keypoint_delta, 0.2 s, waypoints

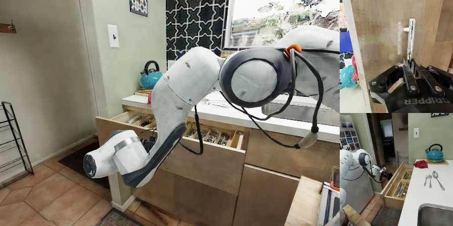R -92 444 674, 43 40 81, -18 92 -36, 12. Camera 298, 0 34 94, 100 0 0

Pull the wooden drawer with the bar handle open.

R474501461499517493503494501
